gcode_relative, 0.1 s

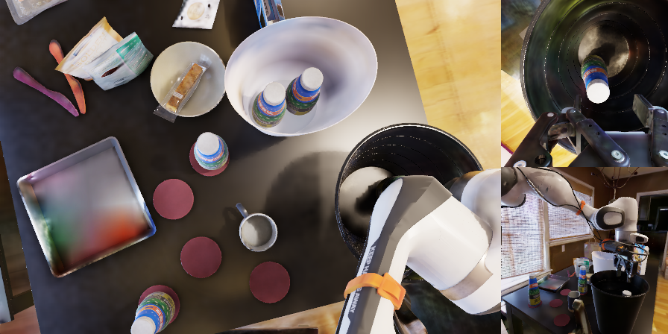R 521 -365 293, 2 -5 -100, 42 91 -4, 63. Camera 519 -25 1153, 8 -3 -100, -2 -100 3

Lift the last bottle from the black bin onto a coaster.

G91 G1 X0.1 Y-0.1 Z-2.6 A0.1 B0.0 C0.2 S63.0
